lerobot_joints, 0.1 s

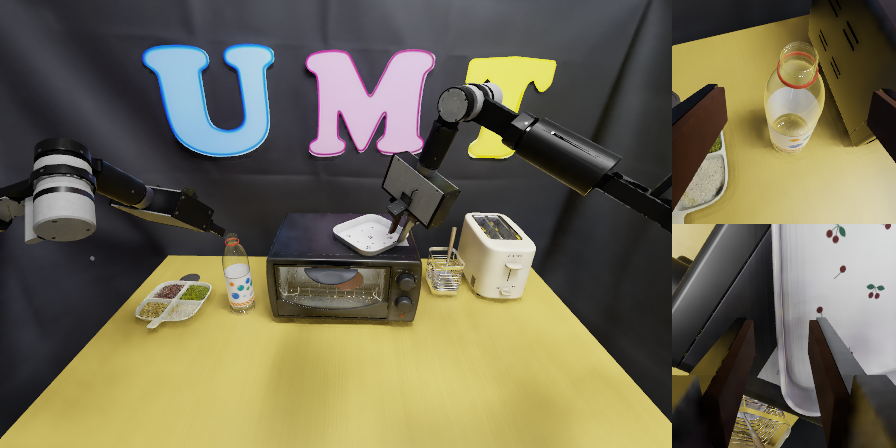R joints 12 89 18 -41 83 92 -85, 745 -136 244, 26 20 -95, 77 55 32, 22. L joints -11 61 -13 -101 -66 77 -54, 718 272 271, 67 -25 -70, -35 -94 0, 58. Torso joints 440. Base. Camera 122 2 582, 89 0 -45, 0 -100 0
{"right_j1.pos": 11.7, "right_j2.pos": 89.2, "right_j3.pos": 17.7, "right_j4.pos": -40.6, "right_j5.pos": 83.1, "right_j6.pos": 91.6, "right_j7.pos": -85.0, "right_grip.pos": 30, "left_j1.pos": -10.5, "left_j2.pos": 61.3, "left_j3.pos": -12.6, "left_j4.pos": -101.3, "left_j5.pos": -66.2, "left_j6.pos": 77.4, "left_j7.pos": -53.9, "left_grip.pos": 78, "t1.pos": 440.1, "forward.pos": 0.0, "left.pos": 0.0, "turn_left.pos": 0.0}

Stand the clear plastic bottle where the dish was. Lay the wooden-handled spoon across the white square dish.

{"right_j1.pos": 12.7, "right_j2.pos": 83.7, "right_j3.pos": 18.0, "right_j4.pos": -48.1, "right_j5.pos": 83.7, "right_j6.pos": 89.6, "right_j7.pos": -73.0, "right_grip.pos": 41, "left_j1.pos": -10.5, "left_j2.pos": 61.3, "left_j3.pos": -12.6, "left_j4.pos": -101.3, "left_j5.pos": -66.2, "left_j6.pos": 77.4, "left_j7.pos": -53.9, "left_grip.pos": 79, "t1.pos": 440.1, "forward.pos": 0.0, "left.pos": 0.0, "turn_left.pos": 0.0}
